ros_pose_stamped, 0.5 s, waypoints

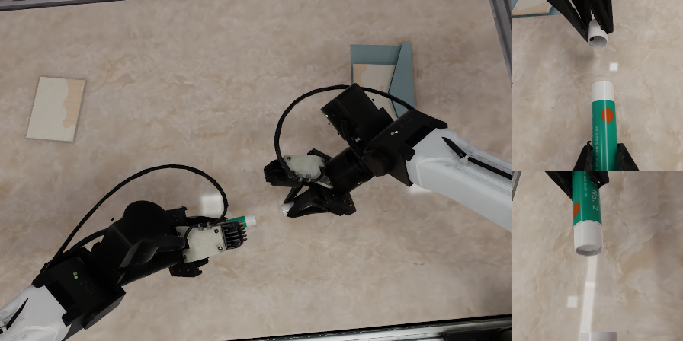R 260 -64 86, -32 72 -62, 93 10 -36, 18. L 236 60 86, 28 -70 -66, -96 -14 -26, 18. Camera 156 -6 752, 25 0 -97, -9 -100 -2
right_pose: {position: {x: 0.2599, y: -0.0637, z: 0.0856}, orientation: {x: -0.654, y: -0.618, z: -0.144, w: 0.412}}
right_gripper: {position: 0.0177}
left_pose: {position: {x: 0.2356, y: 0.0595, z: 0.0865}, orientation: {x: 0.654, y: -0.634, z: 0.377, w: 0.168}}
left_gripper: {position: 0.0177}

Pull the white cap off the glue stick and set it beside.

right_pose: {position: {x: 0.2340, y: -0.0555, z: 0.0691}, orientation: {x: -0.636, y: -0.639, z: -0.211, w: 0.377}}
right_gripper: {position: 0.0037}
left_pose: {position: {x: 0.2210, y: 0.0771, z: 0.0674}, orientation: {x: 0.671, y: -0.618, z: 0.346, w: 0.222}}
left_gripper: {position: 0.0032}
